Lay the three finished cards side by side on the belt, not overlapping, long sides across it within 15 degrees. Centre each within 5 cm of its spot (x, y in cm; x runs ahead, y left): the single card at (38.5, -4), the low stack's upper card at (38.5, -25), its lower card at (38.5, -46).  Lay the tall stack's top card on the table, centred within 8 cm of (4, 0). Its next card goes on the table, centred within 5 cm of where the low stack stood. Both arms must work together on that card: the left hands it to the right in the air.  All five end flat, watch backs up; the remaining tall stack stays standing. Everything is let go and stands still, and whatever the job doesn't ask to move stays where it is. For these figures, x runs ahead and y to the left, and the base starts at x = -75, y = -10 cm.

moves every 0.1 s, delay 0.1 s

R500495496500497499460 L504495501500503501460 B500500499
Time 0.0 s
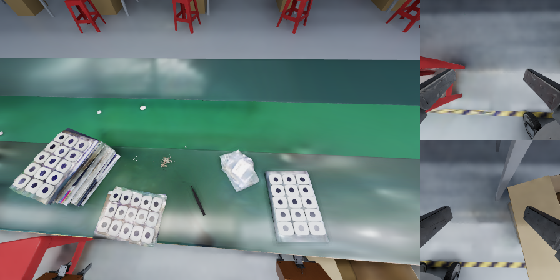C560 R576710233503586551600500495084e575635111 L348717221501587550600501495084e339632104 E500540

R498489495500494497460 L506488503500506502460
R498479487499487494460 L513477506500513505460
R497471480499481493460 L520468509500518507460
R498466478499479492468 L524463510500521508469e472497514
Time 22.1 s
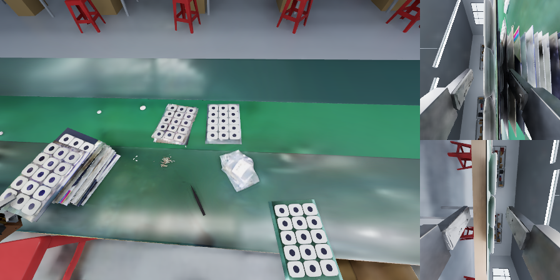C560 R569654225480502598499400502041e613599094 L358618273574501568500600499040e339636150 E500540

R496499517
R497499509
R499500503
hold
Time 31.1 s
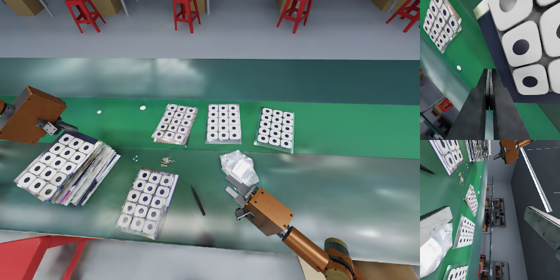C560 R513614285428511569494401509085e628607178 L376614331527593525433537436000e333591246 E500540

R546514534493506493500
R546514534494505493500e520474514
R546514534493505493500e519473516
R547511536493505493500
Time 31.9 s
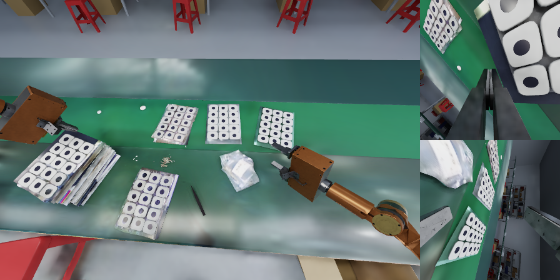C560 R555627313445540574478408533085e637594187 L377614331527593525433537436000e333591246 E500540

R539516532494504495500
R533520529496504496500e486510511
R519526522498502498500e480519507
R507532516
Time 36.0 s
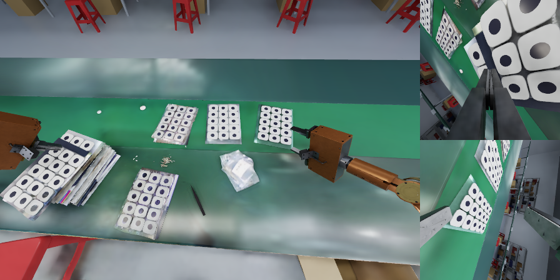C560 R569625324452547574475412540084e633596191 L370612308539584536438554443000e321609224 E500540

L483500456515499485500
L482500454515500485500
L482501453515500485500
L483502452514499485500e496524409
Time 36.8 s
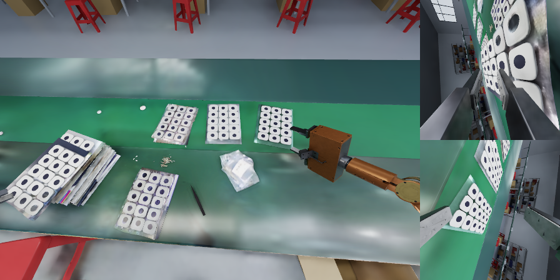C560 R569625324452547574475412540084e633596191 L353611270569533564475595479040e317631156 E500540

L478518471514499484500
L483518481511499486500e526501470
L490516489509499489500e523503488
L505514504506500493500
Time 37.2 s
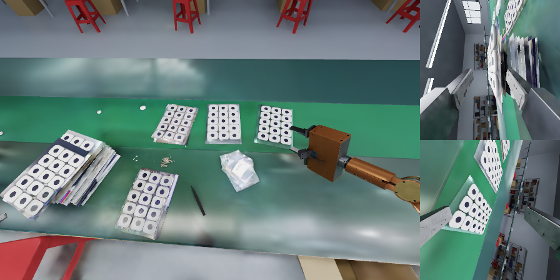C560 R568625324451547574475412540084e633596192 L345618262573506568495600497040e328633140 E500540

L519512518503500496500
L523506523
L523501524e518507523
L517499518e515505519
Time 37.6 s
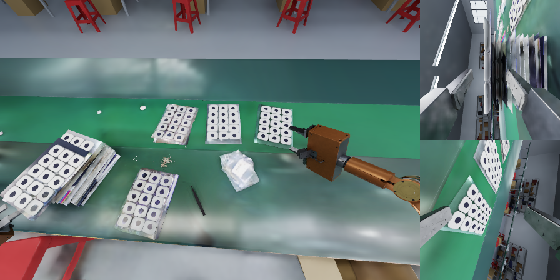C560 R568625325451547573475412540084e633596192 L353621270572502569499600499040e335635144 E500540

L512499512
L506500506
L501500501
hold
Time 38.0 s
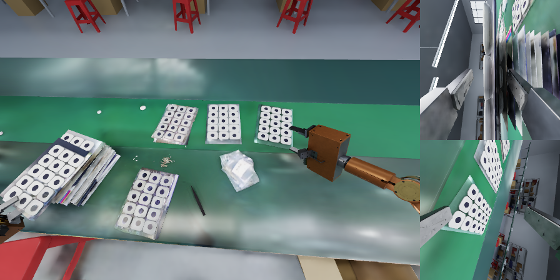C560 R568625324451547573475412540084e633596192 L357621273573501569499600500040e339636148 E500540

hold
R497500498500500500466 L500500500499500500460
R495499496501499500466 L501501500500500500460
R488497492502498501486 L500501500500500500481
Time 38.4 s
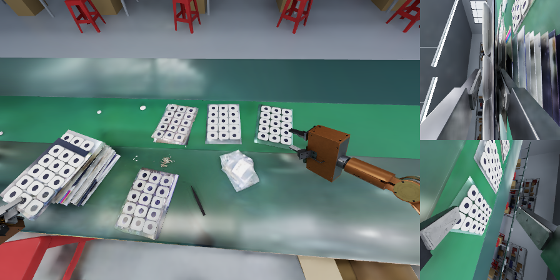C560 R567625324451547573474412540054e633596191 L357621273573501569499600500010e339636148 E500540

R483496487502498503500 L500501500499500500490
R477495482503498504500 L500492499500500500490
R472495479504497504500 L499484499500500500490
R469494477505496504500 L510482498
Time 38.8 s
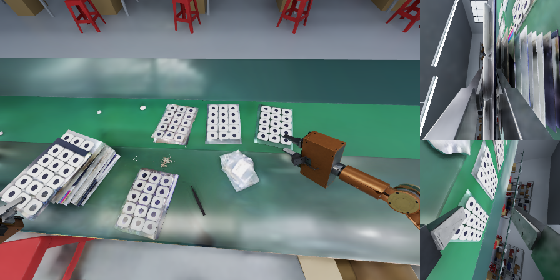C560 R557623317446541574477409534052e633598187 L357619272573501569500600498010e340636148 E500540

R469494476505497504500 L521481498
R469494475504497504500e493515485 L539489499
R468493475504496504500e491516486 L555497501500501500490e520499490
R468494476505496505500 L562499501e517498487
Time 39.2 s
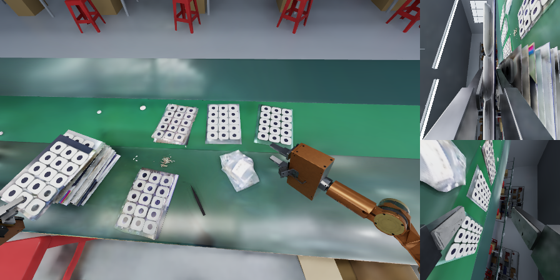C560 R543619307440532573482405526052e630603182 L374613272573502568499600499010e346636146 E500540

R469494476505496505500 L562500500500502499490
R469494476504497505500 L562500500
R468493476505497504500 L563499500e518497493
R468493476505496504500 L563497501e509497494
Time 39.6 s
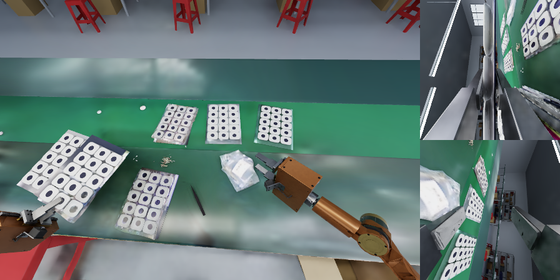C560 R529616298435522573487402517052e626609177 L401613271574500567501600499010e357635142 E500540

R469494476504496505500 L563499501500502500490
R468493476504496505500 L561498504
R468493476505496504500 L563496504e519498508
R469493476505497504500 L563494505500501500490e511499511
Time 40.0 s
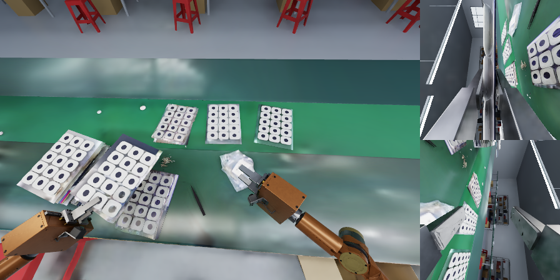C560 R515613288429512570492401509052e622613174 L428612271575501566501600498010e366634142 E500540

R470493477504497505500 L562496505
R473494480504497504500 L559495508501501500491
R477495483503497503500 L560494507e506501525
R482496486502498503500 L550495505500501501491e502502524
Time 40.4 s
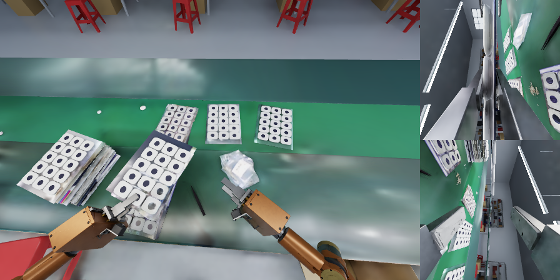C560 R503612279426504567497400503052e618617172 L454610273576501565500600498010e372633148 E500540

R486497489502499502500 L540496504
R491498493 L527496503
R494498496501499501500 L517497502e498501512
R497499498e504496506 L507498501e495501508
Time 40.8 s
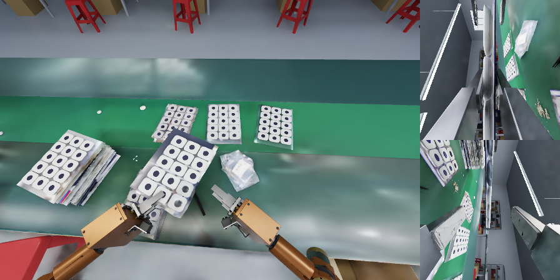C560 R498610276425501566500400501052e616618172 L467609274577502564499600498010e374634154 E500540

hold
hold
hold
R495500504500500500488 Le496501503
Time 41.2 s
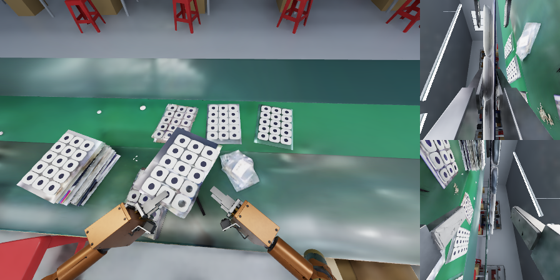C560 R498610275424501565500400501052e616618174 L468609274577502564499600498010e373634156 E500540

R490500508500500500488 Le496501503
R482499514
R477499518
R476499519
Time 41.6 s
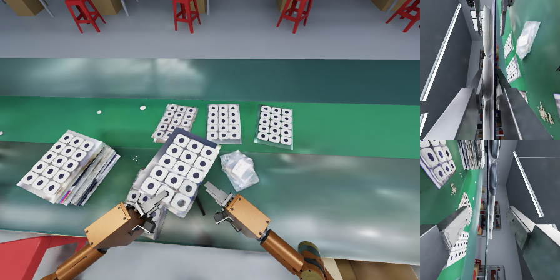C560 R492610281424501566499400501042e608622176 L467609274577502564498600499010e372634157 E500540

R476499518
R483498513
R489499508e492500511
R495500504500500501460e498499507
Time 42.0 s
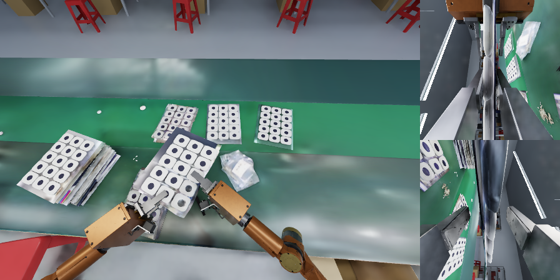C560 R484610287424500566500400501042e599625181 L468609274577502564499600498010e372634156 E500540

R499499501500500501460
R500500500500500500480
R500500500501500499491
R500500500501500500491
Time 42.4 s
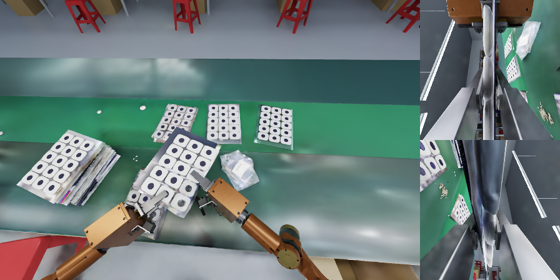C560 R484609288424500565501400501010e599625183 L467609274576502564499600498010e372634156 E500540

R500500500501500499491
hold
hold
hold
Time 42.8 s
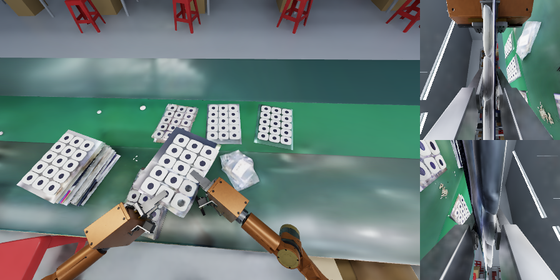C560 R484609288424500565501400501010e599625183 L467609274576502565499600499010e372634156 E500540

hold
hold
hold
L500501500500501500536e496501503
L501500500500501500536e496501503
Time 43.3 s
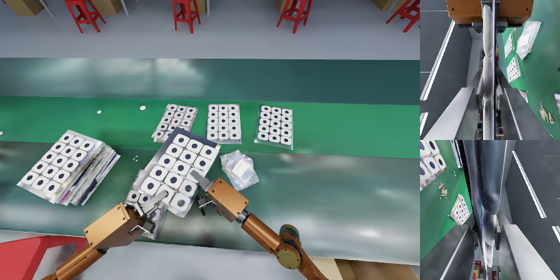C560 R484609288424500565499400498010e599625183 L467609274577502564499600499025e372634157 E500540

L500500500500500500520
hold
hold
hold
